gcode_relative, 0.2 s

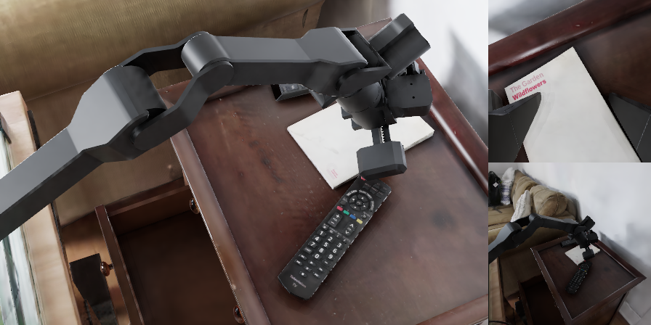R 618 79 262, 50 0 -86, -29 -94 -16, 86. Camera 236 -339 1013, 18 50 -85, 94 -34 0

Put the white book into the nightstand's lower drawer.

G91 G1 X-1.5 Y6.4 Z7.2 A0.0 B0.2 C0.0 S86.0
